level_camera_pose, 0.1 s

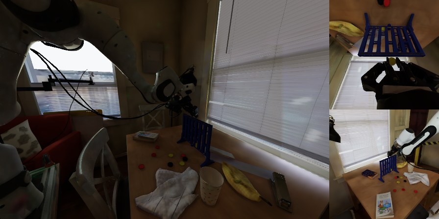R 190 184 592, 58 77 26, -41 0 91, 30. Camera 453, 0 24 97, 100 0 0
R547546398558577526459500591030

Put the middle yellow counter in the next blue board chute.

R547548398558577526459500591000
